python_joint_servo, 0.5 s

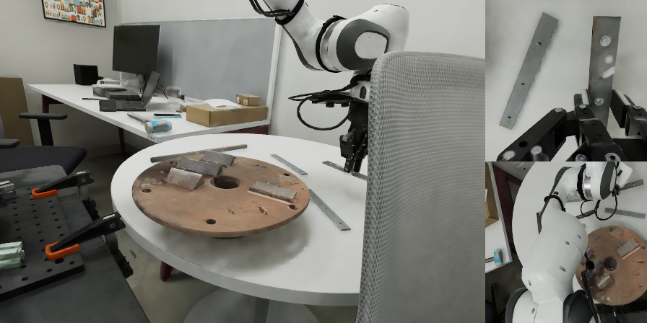R joints -8 54 -7 -71 7 125 72, 736 -168 82, 0 1 -100, 100 4 0, 24. Camera 150 -499 298, 57 75 -34, 81 -58 9
arm.servo_j([-0.137, 0.948, -0.129, -1.231, 0.123, 2.177, 1.255])
arm.gripper.move(0.024)

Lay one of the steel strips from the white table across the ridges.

arm.servo_j([-0.144, 0.510, -0.065, -1.804, 0.028, 2.318, 0.782])
arm.gripper.move(0.000)
